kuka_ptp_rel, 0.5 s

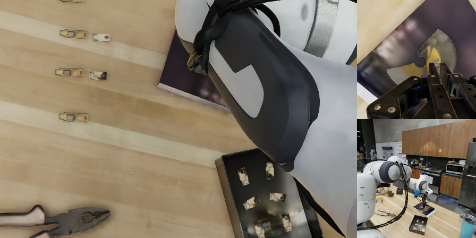R joints 10 15 -17 -115 5 130 52, 596 -71 35, 0 -2 -100, 88 48 -1, 11. Camera 297 206 695, 27 -27 -92, -7 -96 26

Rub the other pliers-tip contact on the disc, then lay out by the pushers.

PTP_REL {A1 3.30, A2 0.09, A3 -6.41, A4 -0.57, A5 2.12, A6 -0.53, A7 46.42}
GRIP(0.0)
